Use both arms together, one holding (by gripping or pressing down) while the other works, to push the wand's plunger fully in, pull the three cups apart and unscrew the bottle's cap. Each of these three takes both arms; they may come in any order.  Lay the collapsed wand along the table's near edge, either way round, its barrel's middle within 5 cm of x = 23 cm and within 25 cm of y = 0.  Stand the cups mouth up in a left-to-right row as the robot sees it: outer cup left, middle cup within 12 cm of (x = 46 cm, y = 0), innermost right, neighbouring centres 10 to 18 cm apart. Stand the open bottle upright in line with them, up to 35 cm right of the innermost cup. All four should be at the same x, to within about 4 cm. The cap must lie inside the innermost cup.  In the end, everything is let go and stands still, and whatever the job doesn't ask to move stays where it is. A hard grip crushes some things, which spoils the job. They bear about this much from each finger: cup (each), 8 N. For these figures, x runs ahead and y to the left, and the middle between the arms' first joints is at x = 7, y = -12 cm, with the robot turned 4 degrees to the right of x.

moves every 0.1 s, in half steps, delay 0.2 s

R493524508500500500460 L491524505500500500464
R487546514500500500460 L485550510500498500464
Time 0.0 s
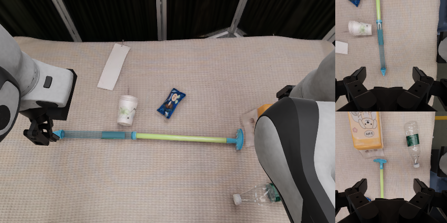C569 R561636291503600501496502400085e553552172 L437639298500600499493499400085e429551182

R482568521498500501460 L478572514500498500468
R480566522499500503469 L477570517500498500477
R483560523501500502478 L479562516502498499488
R482560521500500500486 L478564514
R481564519500500500495 L478568514
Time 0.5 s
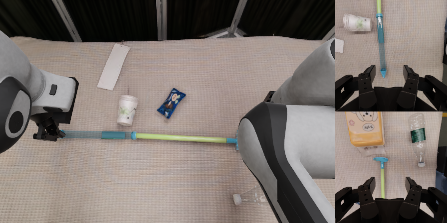C569 R558650295501600501496501400047e554549181 L432654301500600499495499400049e430548190

R480564522 L478566514501498502500
R482562521 L479564516
R482562521 L478566514500498500500
R482562521499502503500 L478566514502498499500
R482564521 L477566517
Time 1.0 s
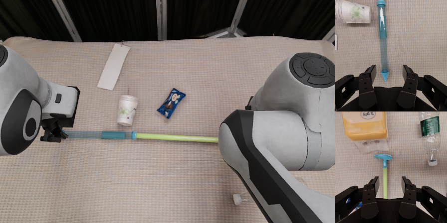C569 R553666300502600501496501400042e554545196 L427671304500600499496499400050e430545205

R482562521 L479564516500498500500
R482556521 L480560513
R489536513 L486538512
R496528509 L490528507503498501500
R497526504 L492526507
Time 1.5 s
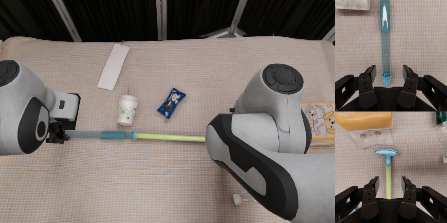C569 R549681304500600500495500400042e554544213 L422687307500600499497499400050e429545223

R497534504 L489534506
R497530504 L489530506
R497520504 L492518507
R499514503 L493514504
R499514503 L496516505
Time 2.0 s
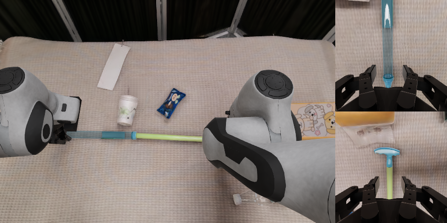C569 R549688305500600500495500400042e554545221 L420693308499600500498500400050e429546231

R499516503 L494516506
R497516504 L494514506
R497514504 L495512503
R499508503 L496508502
L498504501
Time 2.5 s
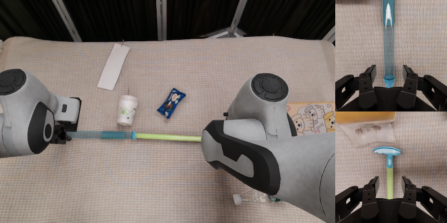C569 R548691305500600500495500400042e554546224 L419696309499600500498500400050e428547235

hold
hold
hold
R501526502 L499520503500498500500
R502550504 L499540503
R502562504 L501548502
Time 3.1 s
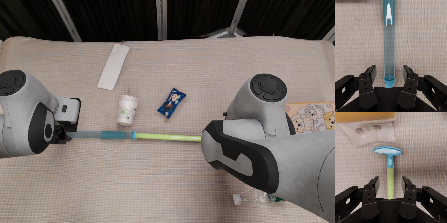C569 R548692305500600501495501400042e554547227 L419697309500600500499500400050e428547238

R502548504 L504536503
R502532504500498500500 L505520504
R501526502 L502516504
R501524502 L501518502
R501518502 L501514502
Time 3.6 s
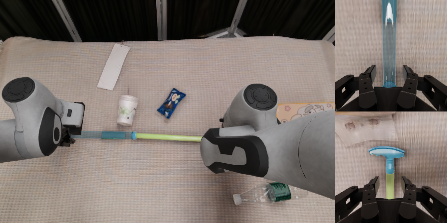C569 R548705306500600500496500400042e555550239 L419706309499600500499500400050e428550247

R501514502 L501510502
R501514502 L501510502
R501516502 L502512499
R500516500 L502514499
R500512500 L501510502
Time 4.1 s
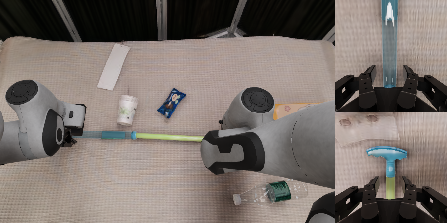C569 R549709306500600500496500400042e555552244 L419709309499600500499500400050e428552250

R500506500 L501504502
hold
hold
hold
R501500502500500500460 L502500499499500498460
R500500500500500500460 L502500499499500498460
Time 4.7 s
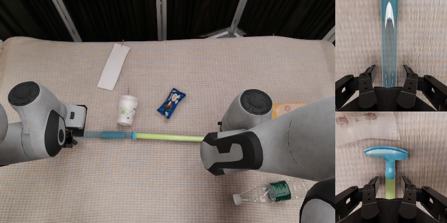C569 R549710306500600500496500400042e555553246 L419711309499600500499500400050e428553252

R500500500500500500460 L500500500500500500460
R500500500500500500469 L501498502500500500464
R500500500500500500478 L500500500500500500473
R500500500500500500482 L500500500500500500475
R500500500500500500482 L500500500500500500475
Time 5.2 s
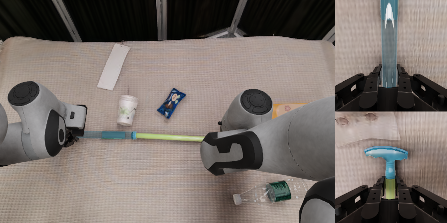C569 R549710306500600500496500400018e555553244 L419711309500600500499500400025e428552250

R500500500500500500482 L500500500500500500475
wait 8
R500478500 L500478500
R500456500 L500456500
R501424497 L499426498
R500414496 L500414496
R473434496 L500434496
R448458496 L500460496
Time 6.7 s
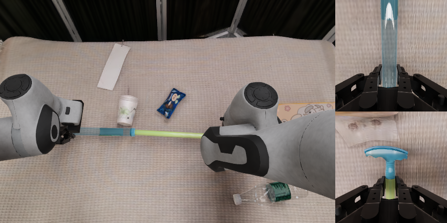C569 R549697306500600501496501400018e554549235 L419698310500600500499500400025e428548241

R444484496 L501486497
R443490499 L503494501
R442494502 L503496501
R425498500
R448500501
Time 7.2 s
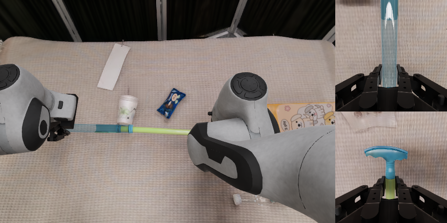C569 R535691306500600500495500400018e552547227 L418692310500600500499500400025e428546231

R455500501
R446500502
R421500502
R446500502
R457500500
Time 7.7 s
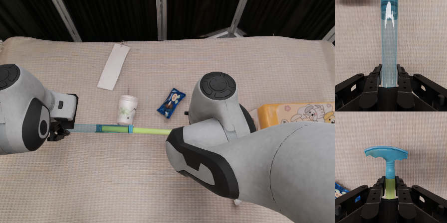C569 R519692306500600500495500400018e549547229 L419692309500600500499500400025e428546231

R448500501
R420500500
R446498502
R455498501
R448500501
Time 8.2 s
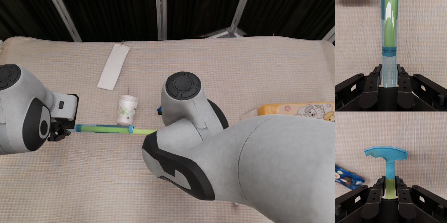C569 R504692306500600500495500400018e545549233 L419692309500600500499500400025e428546231

R425500500
R447500499
R466500500
R469500501
R462500500
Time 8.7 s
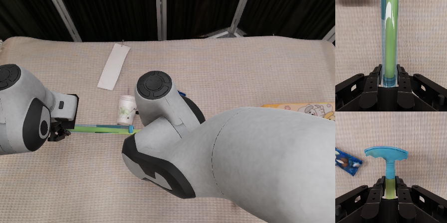C569 R493692307500600500495500400018e542551237 L419692309500600500499500400025e428546231

R468500499
R479500500
R481500499
R481500499
R483500498
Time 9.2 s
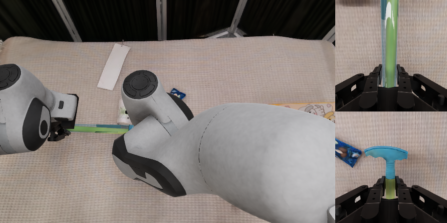C569 R486692307500600500496500400018e540552238 L419692309500600500499500400025e428546231

R483500498
R481500499
R481500499 L504500500
R484500500 L507500501
R486498499 L507500501
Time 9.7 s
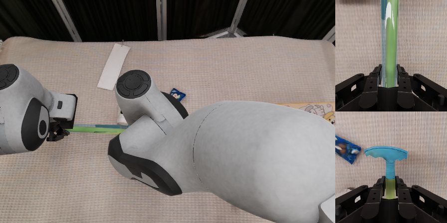C569 R484692307501600500495500400018e540552239 L418692309500600500499500400025e428546231

R486498499 L507500501
R486498499 L507500501
R486498499 L507500501
R486498499 L509500500
R486498499 L509500500
R486498499 L509500500
R486498499 L509500500500500500540
R486498499 L509500500500500500540
R486498499 L507472501500500500540
L496446500500500500539
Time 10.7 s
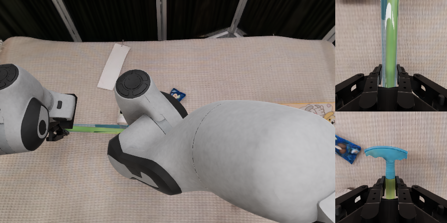C569 R482692307500600500496500400018e539552240 L419692310500600500499500400034e428545229

R505498502 L510440515500500500530
L533458528498500501520
L549478537496500502511
R503504476 L552490538496490502500
R506510456 L549496537496480502500
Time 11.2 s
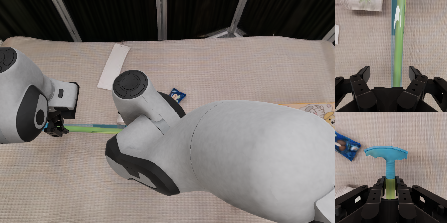C569 R482692307500600500496500400018e539552239 L426680315500600500499500400073e430545224

R504508457 L538504525496484502500
R505508454 L524508514496484502500
R509510445 L509508504497478504500
R510516426 L511510503496476505500
R508514427501498502490 L517510507496476505500
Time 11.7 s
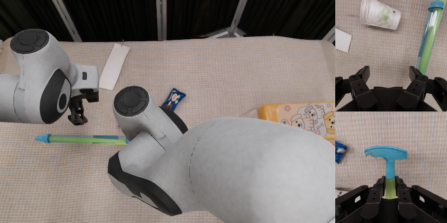C569 R484694295501600500496500400018e539550234 L435681321499600498517499402073e432546230

R508510434 L513510507496476505500
R509512436 L512510505496478505500
R509514432 L514512504496478505500
R508514430 L513510507496478505500
R509512432 L513510507496478505500
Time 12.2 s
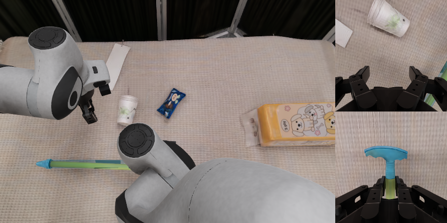C569 R486698276500600499497500400018e540548227 L440683323497600494539496408073e433547235

R508512434 L513510507496476505500
R508516434500498500490 L515510508496474505500
R507516442 L512510505496478505500
R505518454 L515512508496474505500
R502522465 L520514507497468506500
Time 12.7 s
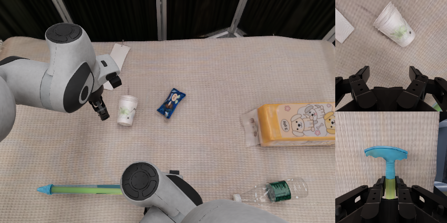C569 R488702259501600499498499400018e539547222 L445686324495599490558495419073e434548240

R500526475 L525516509495466507500
R499528482 L525514509494466506500
R500520496 L522514511494464506500
R498516501 L522514511494464506500
R496510502 L523516508495466507500
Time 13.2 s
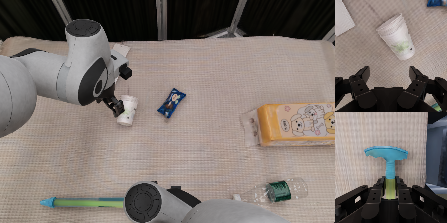C569 R489708252500600499498499400018e537549226 L452689326495599485582495443073e437551247

R496508502 L524514510496466505500
R497504499 L518512508496468505500
L514510509496474505500
L510508506496480505500
L504506503496488502500
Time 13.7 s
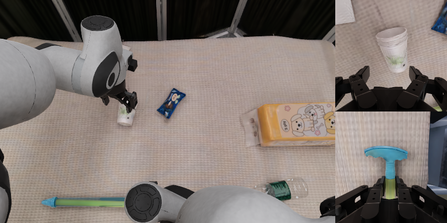C569 R489709253501600499498500400018e535550229 L459693328496598480595498470073e439554253

L501506502498490501500
L503506505499486503500
L507508505497486504500
L510508506497486504500
L505506504497488504500
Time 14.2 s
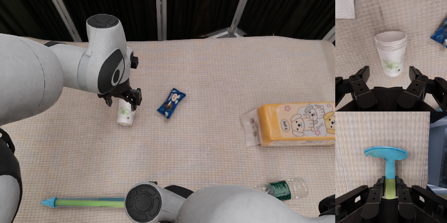C569 R489710253500600500498500400018e535550229 L462694329497597478598499482073e440555255

L496502502498494501500
L493500499
L491500500
L494500501
L496500500
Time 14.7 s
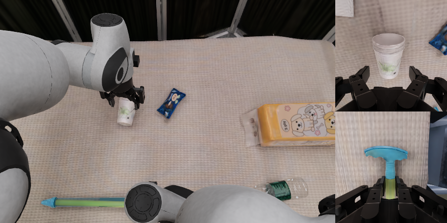C569 R489710253500600500498500400018e535550229 L463695330498597477599499487073e441556257

L496500500
L496502500
hold
hold
hold
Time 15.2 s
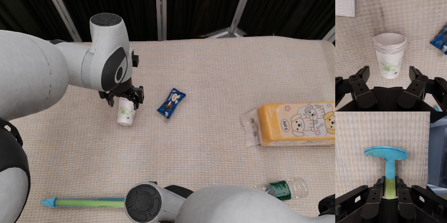C569 R489710253500600500498500400018e535550229 L462695330498597476599499487073e441556257

hold
R500500500500500500529 L502522495
R500500500500500500529 L501546488
R500500500500500500529 L499568482
R502500499500500500521 L498572483
R502500499500500500513 L499552489
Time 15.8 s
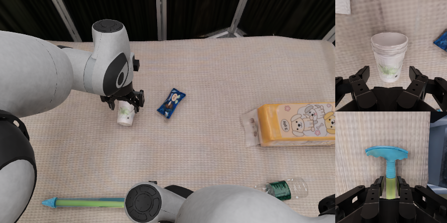C569 R489710253500600500498500400034e536549228 L462703327498597476599499487073e441558260

R502478499500498500505 L500530496
R500460500 L501512497
R504452503502498499500 L501508497
R503472496 L501510497
R503484496500486500500 L499506498
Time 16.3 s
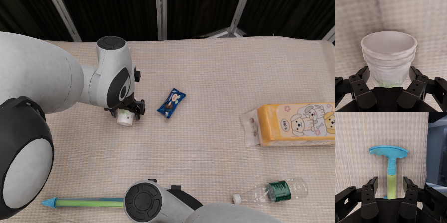C569 R489703253500600500499500400047e538547222 L462711326498597476599499487073e443562265

R504484500497476499500
R504478503500478500500
R499484498500488500500
R504490498500490500500
R504490500499484498500
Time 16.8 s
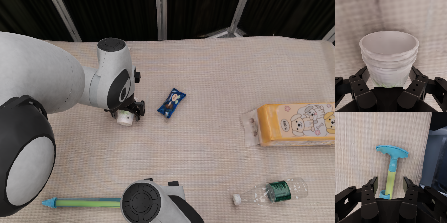C569 R488699253500600501513501401047e541546211 L462712325498597476599499487073e443562265

R503482501500482500500
R501482497500484500500
R502488499498490501500
R504496500
hold
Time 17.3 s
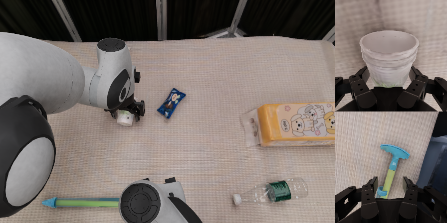C569 R488696253500600500527500404047e544545207 L462712325498597476599499487073e443562265

hold
hold
L500500500501500502482
L500500500501500502482
L500500500501500502485
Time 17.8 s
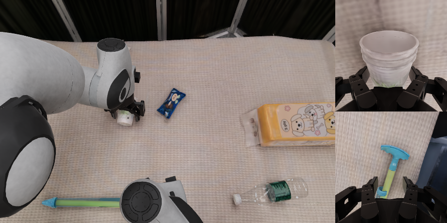C569 R489696253500600500527500404047e544545207 L462712325498597477599499487070e443562265

L498500501500500500495
hold
hold
hold
hold
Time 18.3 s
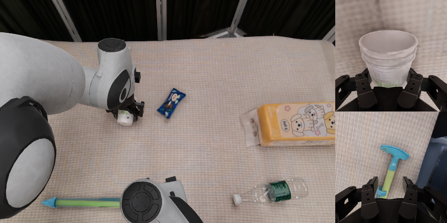C569 R489696253500600500527500404047e544545207 L462712325497597477599500487055e443561264

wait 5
L500476500
L500452500
L500430500
L501428497
L501464497
L502490499
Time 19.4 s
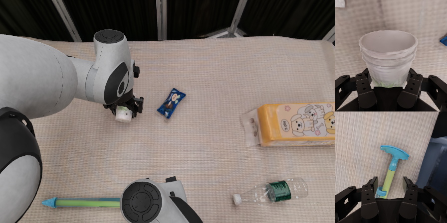C569 R489696253500600500527500404047e544545207 L462700326497597477599500487055e442558260

L502504499
hold
L503496501
L502496499
hold
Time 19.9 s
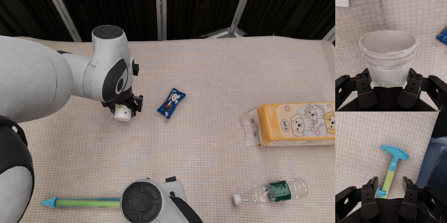C569 R489696253500600500527500404047e544545207 L462700326497597477599500487055e441557257

hold
hold
hold
hold
R500500500500500500524 L497496499505508497500
R500500500500500500524 L494494497510516493500
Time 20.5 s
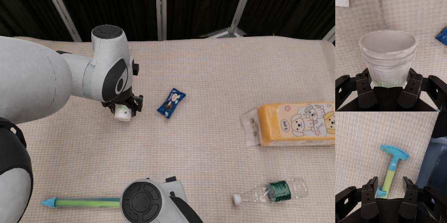C569 R489696253500600500527500404047e544545207 L462699325497597477599500487055e441556256

R500500500500500500521 L488490491515522490500
R500500500500500500513 L484490488517526486500
R500500500500500500505 L485488490519528485500
L486488487519528485500
L487488489518528488500
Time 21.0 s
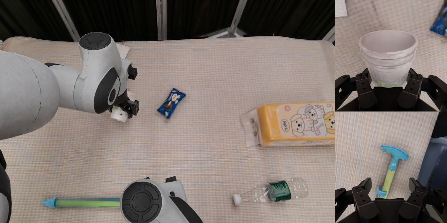C569 R489696253500600500527500404070e544545207 L459697324503599490594493466055e438552250

L487488489520528487500
L488488491519528485500
L487488489519528485500
L487488489517528486500
L488488491519528485500
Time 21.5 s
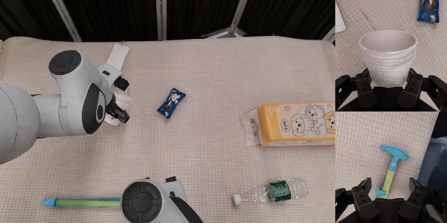C569 R489696253500600500527500404070e544545207 L456693321515599504580491441055e436548241

L488488491519528485500
L488488491519528485500
L488490491518528483500
L485492490519526481500
R480486518 L483498489520524478500
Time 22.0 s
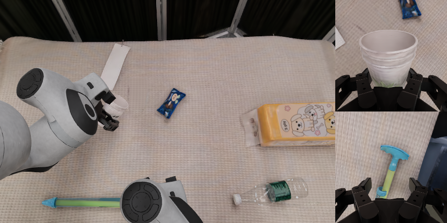C569 R489696253500600500527500404070e544545207 L453690318530594515560493420055e435547235

R463474536 L482500487519522476500
R450464547 L484504488515516478500
R453468544 L485506492513512482500
R454472541 L489508492512510484500
R469482530 L493506495508506489500
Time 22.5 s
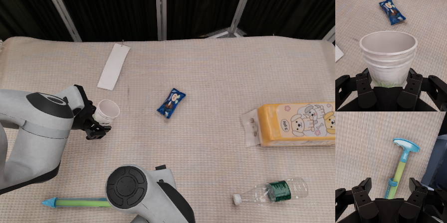C569 R480689261499600500527500404070e543545209 L449690315550584522544497410055e432546234

R468484533 L490508494507506487500
R461482537 L492510493508508482500
R447474549 L485514492511508478500
R464482535 L485512497507504487500
R468490533 L491510496506504486500
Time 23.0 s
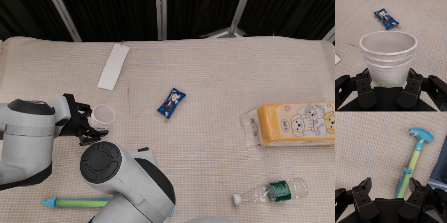C569 R470683271499600500527500404070e541546215 L446692313564573524537498407055e428548239

R461490537 L494512494507506483500
R446484552 L481518490508504477500
R462490539 L483516493506504486500
R464496535 L491510496506504486500
R459496538 L493512495507506483500
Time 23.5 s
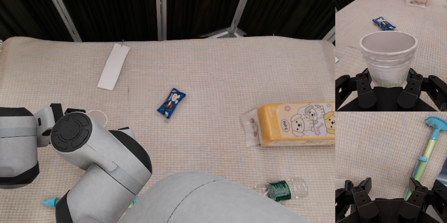C569 R459679281499600499527499404070e537548225 L443696311574561526534498406055e422552248

R444494553 L483518489508504477500
R463498541 L482518492506504486500
R464502535 L488512495506504486500
R457502539 L494510494507506483500
R446502552 L484518488506506478500
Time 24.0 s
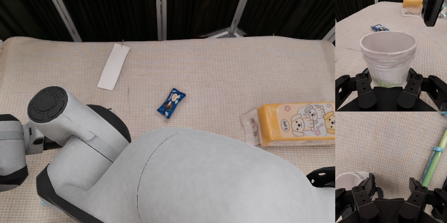C569 R450678290499600499527500404070e533553236 L442698309583549526531499405055e414558257

R463506541 L481518490504504486500
R473506530 L492512498502502492500
R474506523 L500510500
R471508527 L499514498500502496500
R479510525 L496514500
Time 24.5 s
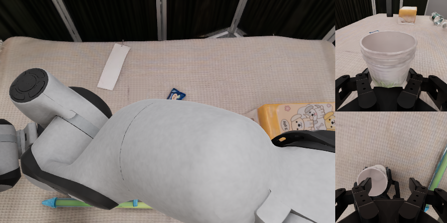C569 R440677299499600499527500404070e529558243 L439702307589538526528500404055e408564264

R485506519 L497510499503502496500
R487502514 L498508496
R486506512 L498506496
R489508513 L497506499
R489506513 L497506499
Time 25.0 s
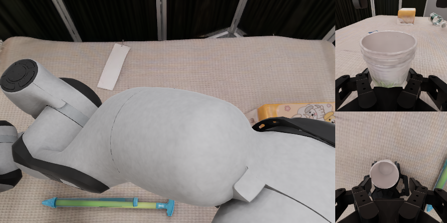C569 R435678303499600499527499404070e526561247 L439704307590536526528500404055e407567266

R489504513 L496508497501500497500
R491504509 L497508499
R498506505 L497504499
R502506504
R501504502
